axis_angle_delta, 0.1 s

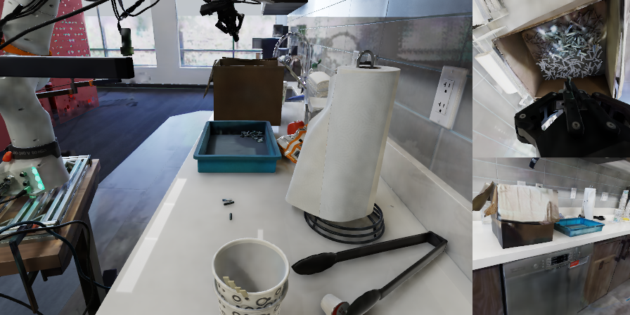R 717 323 361, 43 19 -88, -76 60 -24, 5. Camera 383 -968 380, 23 89 -39, 97 -25 0

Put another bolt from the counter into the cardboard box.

position: -0.2 -0.4 0.0; rotation: -0.64 0.23 0.74 0.6; gripper: 2.0
